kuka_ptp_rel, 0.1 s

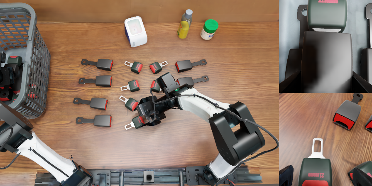R joints 27 106 56 -29 -52 -84, 237 23 65, -23 76 -60, 92 38 12, 68. L joints 44 131 114 -49 18 37, 432 580 98, 49 3 -87, 2 -100 -2, 50. Camera 35 46 888, 35 -3 -94, -4 -100 1

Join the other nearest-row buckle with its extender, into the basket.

L: PTP_REL {A1 -0.01, A2 0.38, A3 -0.17, A4 0.11, A5 -0.12, A6 -0.05}
L: GRIP(30.1)
